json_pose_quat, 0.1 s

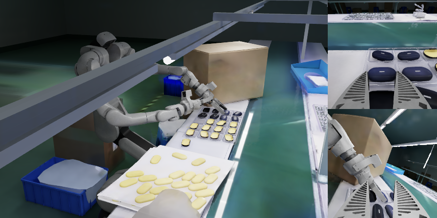R 526 309 143, 37 93 0, 88 -35 32, 67. L 621 453 24, 78 1 -62, 1 -100 0, 74. Camera 971 -1660 803, -33 88 -34, 94 35 0
{"right": {"position": [0.526, 0.309, 0.143], "rotation": [0.296, -0.510, -0.487, -0.644], "gripper": 0.067}, "left": {"position": [0.621, 0.453, 0.024], "rotation": [0.003, -0.901, -0.007, -0.434], "gripper": 0.074}}

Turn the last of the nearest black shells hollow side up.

{"right": {"gripper": 0.068}, "left": {"position": [0.621, 0.452, 0.022], "rotation": [0.002, -0.901, -0.007, -0.434]}}
